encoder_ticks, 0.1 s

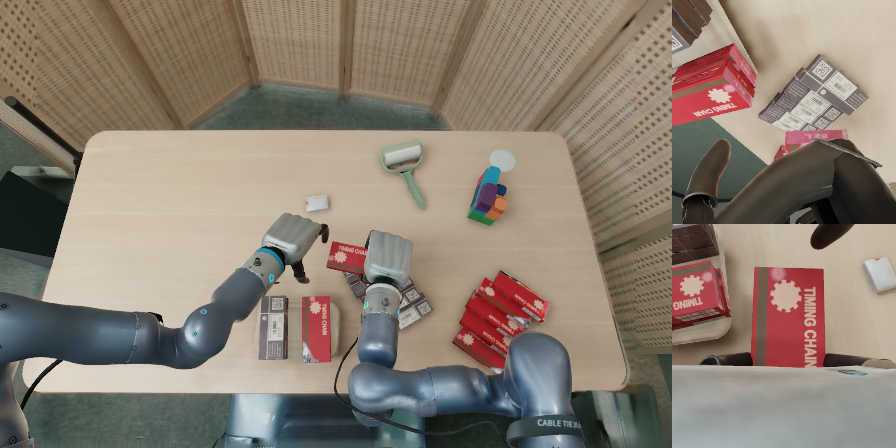R joints 59 -111 41 -103 -10 103 -82, 417 -82 167, 12 47 -88, 98 -19 3, 50, tips -19 93 120, -37 134 138, -41 83 88, -49 72 69, -62 80 53. L joints -76 -76 -22 -105 -7 49 53, 419 23 187, -24 -47 -85, 93 -36 -6, 80, tips 17 75 132, 31 141 140, 31 77 82, 45 70 68, 61 81 61. Camera 223 -27 897, 36 1 -93, 2 -100 0
2718,788,2518,875,1933,3218,1112,50,-19,93,120,-37,134,138,-41,83,88,-49,72,69,-62,80,53,1186,1184,1800,857,1968,2602,2653,80,17,75,132,31,141,140,31,77,82,45,70,68,61,81,61

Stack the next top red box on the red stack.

2715,789,2520,876,1929,3216,1108,28,-19,93,120,-37,134,138,-41,83,88,-49,72,68,-62,80,53,1076,1092,1793,898,1880,2781,2655,86,17,75,132,31,140,140,31,77,82,45,70,68,61,81,61
